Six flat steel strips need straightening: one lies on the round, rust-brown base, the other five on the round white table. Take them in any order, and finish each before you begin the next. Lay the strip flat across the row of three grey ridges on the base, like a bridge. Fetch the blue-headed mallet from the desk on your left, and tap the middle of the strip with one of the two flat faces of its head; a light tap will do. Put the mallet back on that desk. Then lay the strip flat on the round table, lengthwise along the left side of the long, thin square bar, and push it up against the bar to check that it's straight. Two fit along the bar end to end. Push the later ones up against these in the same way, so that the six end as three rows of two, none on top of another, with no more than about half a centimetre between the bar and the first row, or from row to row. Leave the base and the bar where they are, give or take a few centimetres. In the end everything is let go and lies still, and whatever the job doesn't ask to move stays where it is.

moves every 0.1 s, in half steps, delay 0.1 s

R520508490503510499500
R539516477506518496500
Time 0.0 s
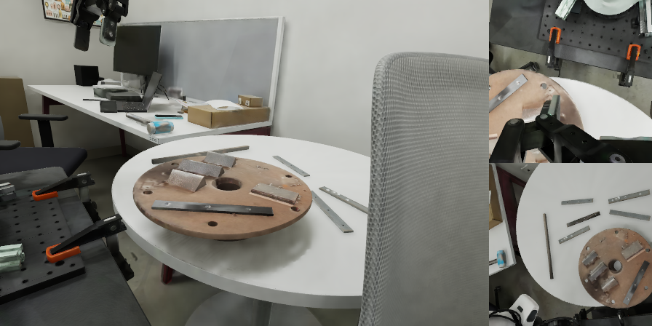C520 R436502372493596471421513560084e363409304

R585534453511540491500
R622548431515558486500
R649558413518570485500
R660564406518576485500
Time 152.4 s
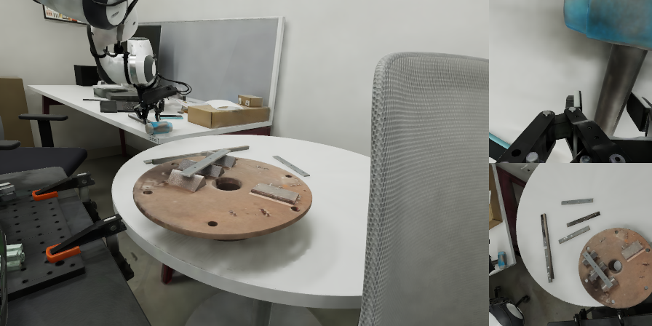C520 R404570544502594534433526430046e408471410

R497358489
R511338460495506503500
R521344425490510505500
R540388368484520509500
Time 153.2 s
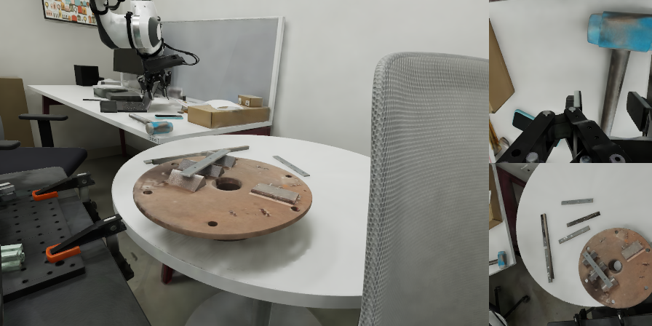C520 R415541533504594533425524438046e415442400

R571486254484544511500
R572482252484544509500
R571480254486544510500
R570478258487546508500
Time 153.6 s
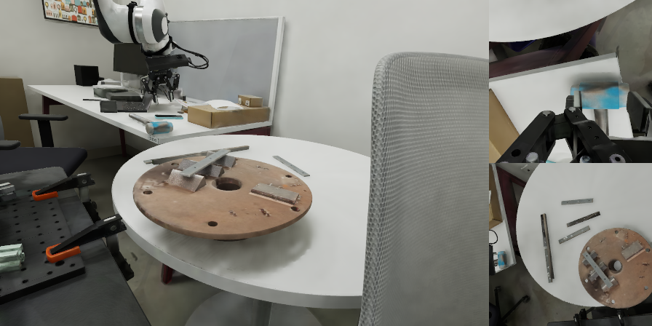C520 R428541506505597526414517452046e419424386

R569478262487546508500
R568478265489546507500
R566478269489546507500
R566478271489544507500
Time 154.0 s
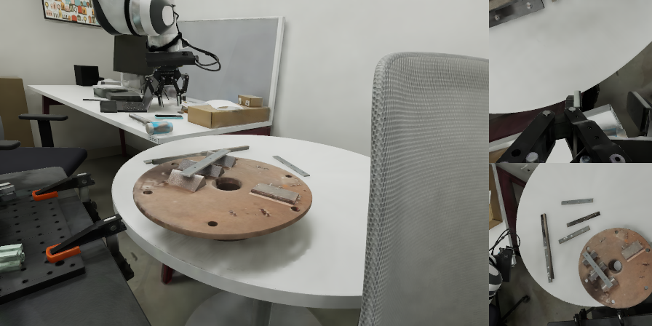C520 R440540481505598520406512467046e419412373

R566478275489542507500
R568480278490540505500
R567480280490540505500
R564482281490540505500
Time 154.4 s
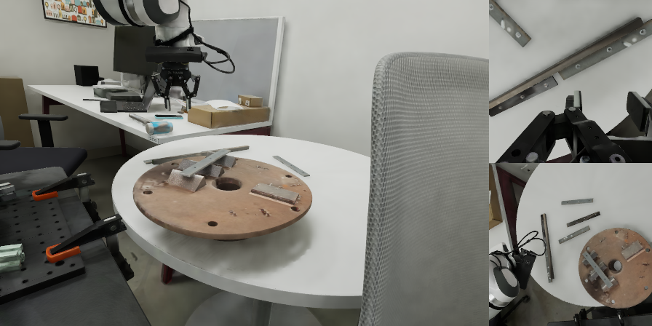C520 R455537451505599514401506489046e414403357

R562482282489540507500
R559482284489540509500
R557482285489538509500
R555482291489538509500
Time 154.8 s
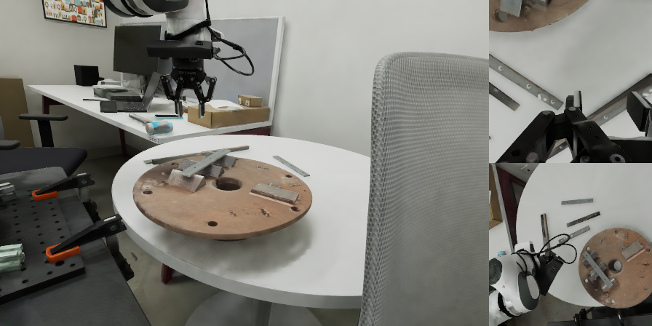C520 R469536423505600508400504508046e409399346

R552482294489538509500
R542484316491536509500
R534488334491532508500
R518490371491524508500
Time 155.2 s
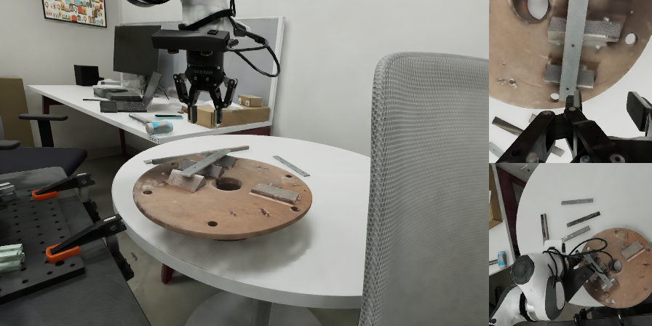C520 R481534396503600504404502527046e405398338

R504494400492518506500
R488496435494510504500
R478498457496506505500
R472498470
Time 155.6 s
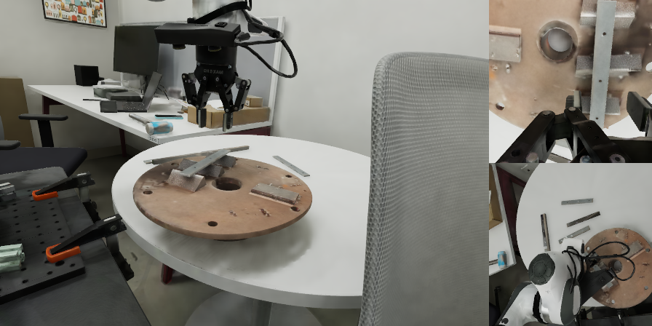C520 R487533385501600502406501535046e404397335

R471498473
R473498474
R473498474
R478498478
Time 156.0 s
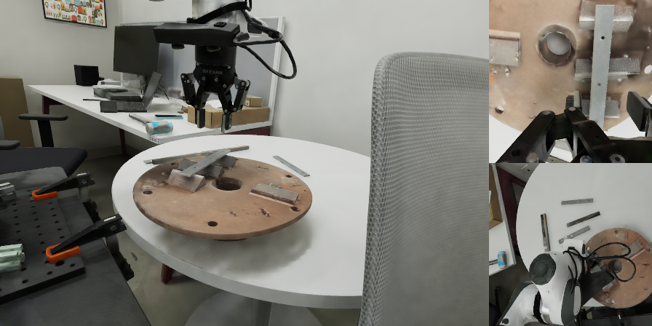C520 R486533384500600501407500536046e404397335

R484496484
R490498492
R496498499
hold
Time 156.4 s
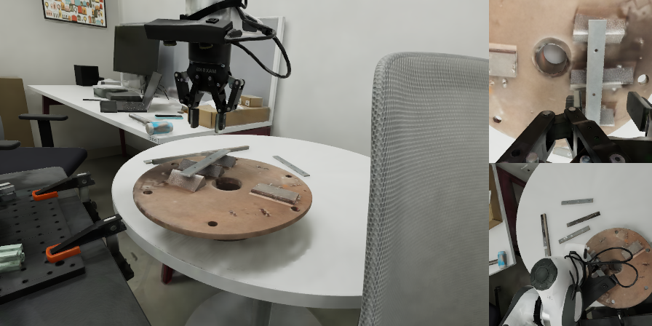C520 R483532381499600500407499536046e401397333

R503502503
R503504503
R503504503
R503504503
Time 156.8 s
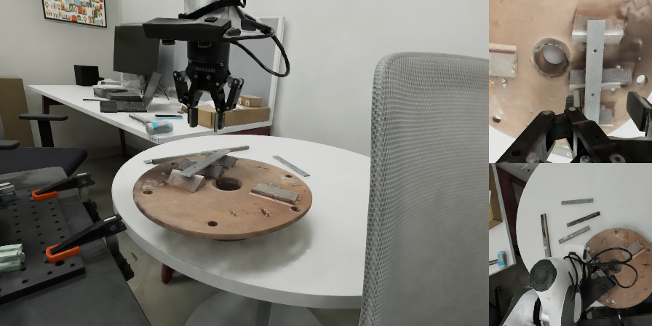C520 R483532381500600500407500536046e401397333

R503504503
R503504503
R503504503
R503502503
R503502503
R503502503
R505500504
R505500504
R503500503
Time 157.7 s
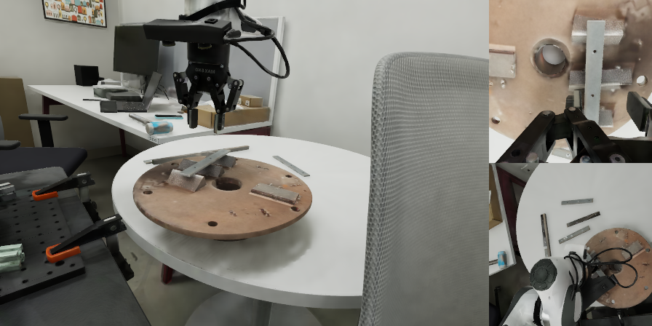C520 R483533381499600500407499536046e401397333

R502500501
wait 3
R500520500
R502542501
R502562501501498498500
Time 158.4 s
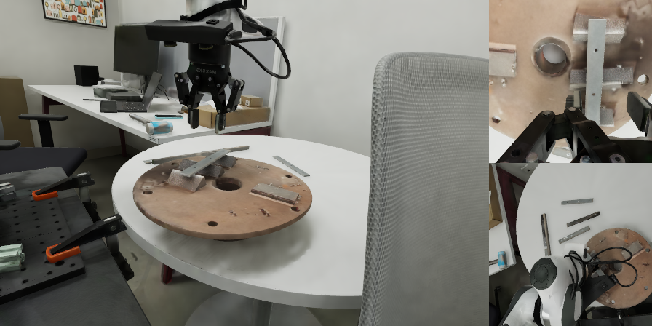C520 R483533381499600500407499536046e403397334

R498576499
R496572499
R494562498
R497546497
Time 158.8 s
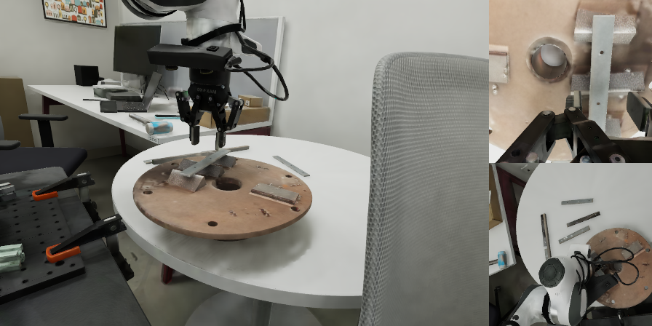C520 R484543382499600500407499536046e409398338

R497536497
R497526497
R497520497
R497514497
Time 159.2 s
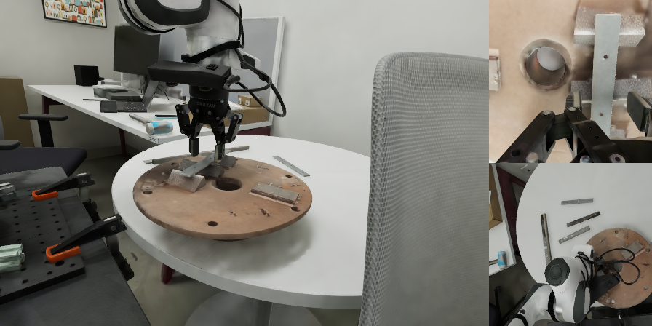C520 R483548382499600500407499536046e414399340

R497512497
R497508497
R497506497
R497502497
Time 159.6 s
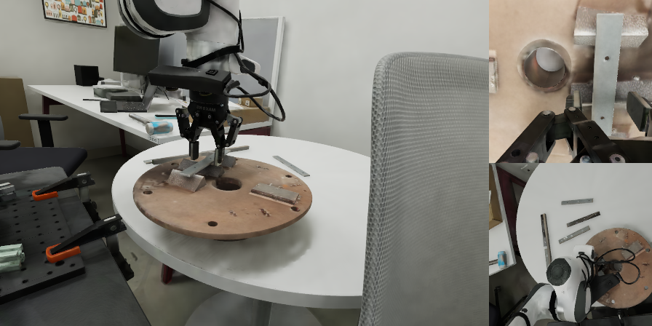C520 R483550382499600500407499536046e416400341

R499502497
R499500497499498497460
R499500497499498497460
R497502497499498497460
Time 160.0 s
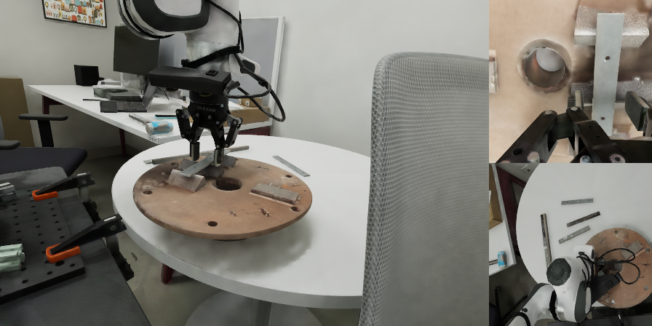C520 R484550382499600500407499536038e416400341

R497502497500500500467
R495502496500500500477
R495502496500500500478
R495502496500500500478
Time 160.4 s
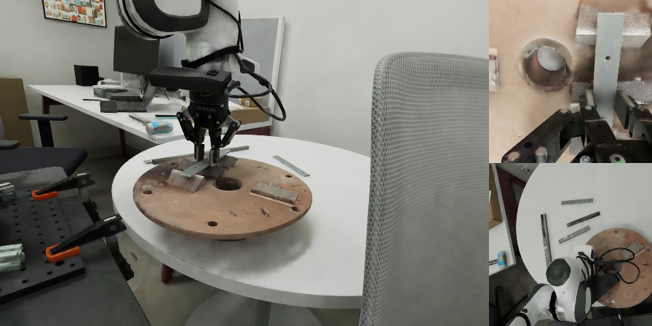C520 R484550382500600500406500535022e416400341

R495502496500500500478
R495502496
R495502496
R495502496
R495502496
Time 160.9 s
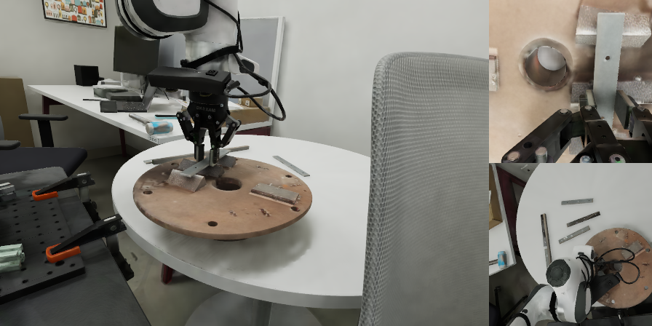C520 R484550382500600500406500535022e416400341

R495478496
R497456497
R497422516498504499490
R500390538499506497490
R504398590496514492490
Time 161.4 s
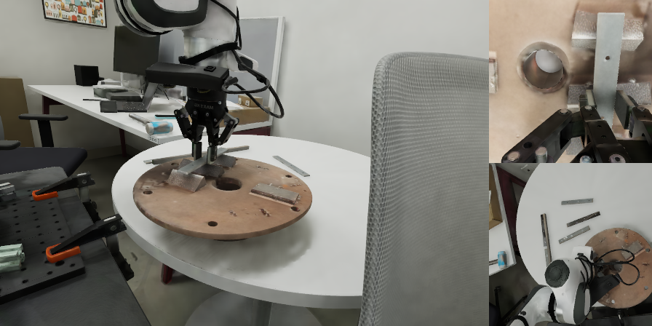C520 R482547382499600500406499535022e413399340

R505420637495518490490
R503456676493524489490
R501486699492526491490
R506506711492530493490
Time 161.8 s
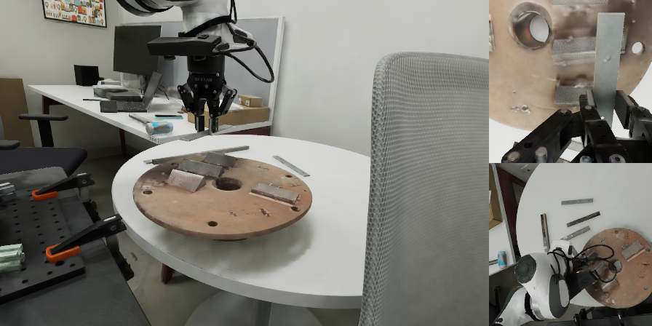C520 R481537398505600497410506542022e409399341

R513520715490530492490
R518526717490532492490
R520526719490532492490
R522526720491534491490
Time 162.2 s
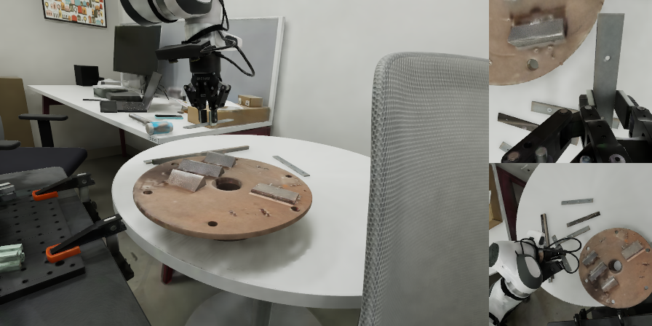C520 R479539426510599493416512553022e418404353

R521524722489532490490
R521524722489532488490
R520524724489532488490
R521532716489532488490
